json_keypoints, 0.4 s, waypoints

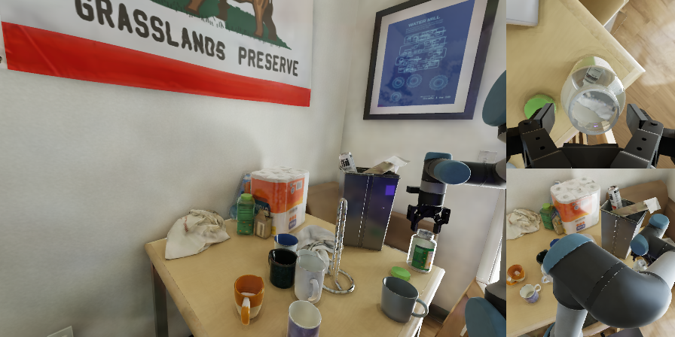R 368 -428 164, -4 3 -100, -70 -71 0, 70. Camera 196 585 540, 76 -61 -20, -62 -78 4
{"arm": {"points": [372.1, -431.4, 283.9, 399.4, -395.7, 163.9, 336.1, -459.8, 164.2]}}

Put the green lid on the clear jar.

{"arm": {"points": [373.1, -432.0, 319.0, 400.4, -396.4, 198.9, 337.0, -460.7, 199.3]}}
